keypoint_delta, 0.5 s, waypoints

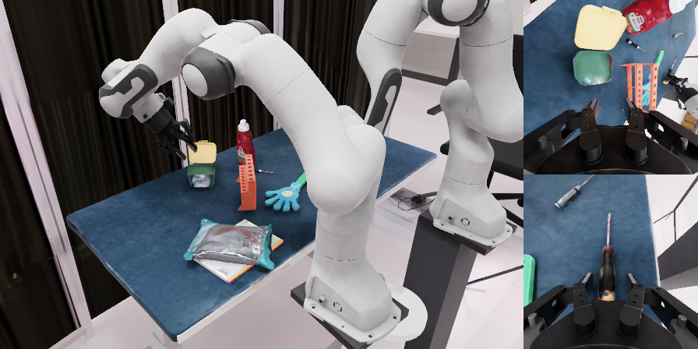R 252 703 1134, 40 81 43, 74 0 -68, 52. L -237 586 1165, 59 80 -1, 80 -59 -2, 40. Camera 735, 0 50 87, 100 0 0

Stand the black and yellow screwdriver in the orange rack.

R497503500497500505504500499 L500500500497502500504497500
